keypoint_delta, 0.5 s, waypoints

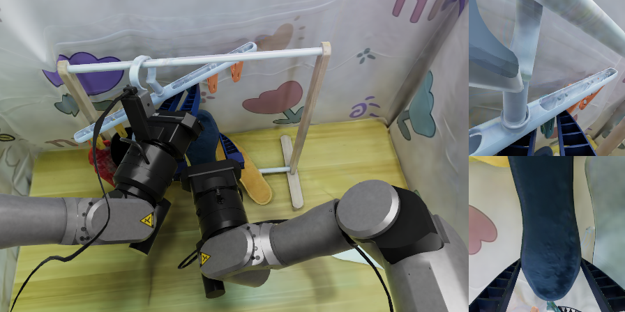R -71 695 413, -25 23 94, -97 -8 -24, 82. L -84 571 454, 35 -3 94, 85 -41 -33, 22. Camera 912, 0 88 47, 100 0 0

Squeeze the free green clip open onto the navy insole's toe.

R500500500483499496517501504 L516469497443571517477549494
